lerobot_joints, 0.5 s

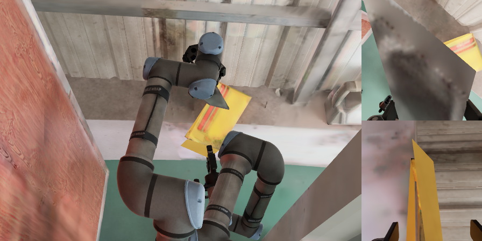R joints 52 18 101 -299 -61 -90, 518 -286 644, 99 -15 0, 0 0 100, 88. L joints -120 -135 -52 -84 90 -50, 617 -293 1003, -1 0 -100, 34 -94 0, 84. Camera -95 33 2564, 37 -12 -92, -31 -95 0
{"right_j1.pos": 51.6, "right_j2.pos": 17.6, "right_j3.pos": 101.0, "right_j4.pos": -298.5, "right_j5.pos": -60.5, "right_j6.pos": -90.4, "right_grip.pos": 100, "left_j1.pos": -120.0, "left_j2.pos": -134.7, "left_j3.pos": -52.0, "left_j4.pos": -83.7, "left_j5.pos": 89.7, "left_j6.pos": -50.1, "left_grip.pos": 96}

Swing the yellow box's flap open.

{"right_j1.pos": 56.3, "right_j2.pos": 13.6, "right_j3.pos": 108.8, "right_j4.pos": -302.1, "right_j5.pos": -67.1, "right_j6.pos": -90.4, "right_grip.pos": 100, "left_j1.pos": -120.0, "left_j2.pos": -134.7, "left_j3.pos": -52.0, "left_j4.pos": -83.7, "left_j5.pos": 89.7, "left_j6.pos": -50.1, "left_grip.pos": 50}
